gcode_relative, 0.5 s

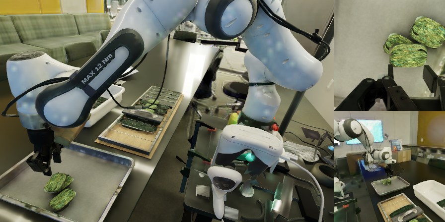R 558 449 106, 2 1 -100, -35 94 0, 48. Camera 123 716 586, 28 -82 -50, -92 -38 12

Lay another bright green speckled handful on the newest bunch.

G91 G1 X-0.3 Y0.1 Z-0.5 A0.0 B0.0 C0.0 S47.9
